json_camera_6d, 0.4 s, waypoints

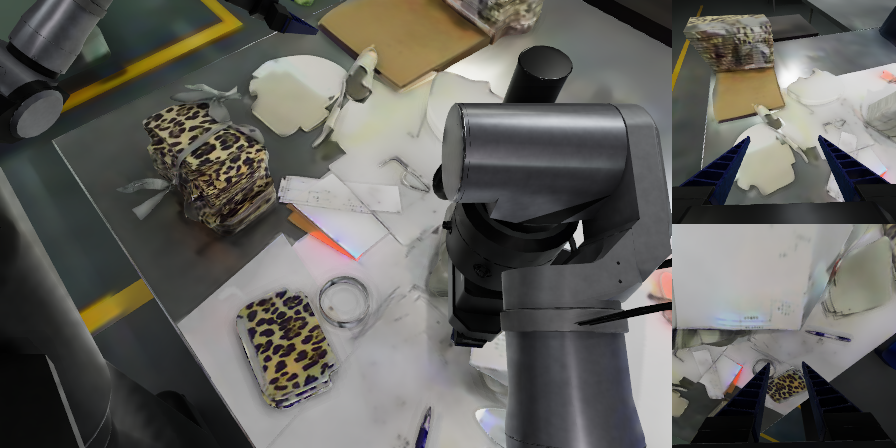R 141 108 548, 8 54 84, -12 84 -53, 48. L -57 -352 781, 75 6 65, 39 77 -51, 103. Camera 704, 0 -54 -84
{"right": {"position": [0.141, 0.108, 0.548], "rotation": [0.990, 0.058, -0.132, -0.120, 0.841, -0.528], "gripper": 0.048}, "left": {"position": [-0.057, -0.352, 0.781], "rotation": [0.530, -0.641, -0.555, 0.387, 0.765, -0.514], "gripper": 0.103}}

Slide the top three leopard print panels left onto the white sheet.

{"right": {"position": [0.074, 0.149, 0.569], "rotation": [0.820, 0.479, -0.313, -0.572, 0.690, -0.443], "gripper": 0.036}, "left": {"position": [-0.057, -0.352, 0.781], "rotation": [0.530, -0.641, -0.555, 0.387, 0.765, -0.514], "gripper": 0.103}}
